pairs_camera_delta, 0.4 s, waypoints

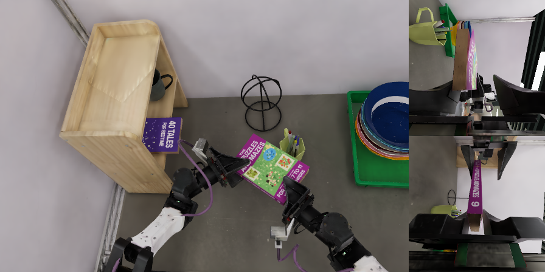R 232 136 922, -68 -55 49, -19 -51 -84, 30. L 122 89 947, 85 -52 9, -18 -45 -87, 76. Camera 1154, -17 -46 -87

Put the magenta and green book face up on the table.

R: position x=-1 y=-3 z=-7 rotation rx=+1.6 ry=-1.1 rz=+0.9 grip=-30 | L: position x=-30 y=+24 z=+5 rotation rx=-1.5 ry=-0.9 rz=+0.6 grip=-1
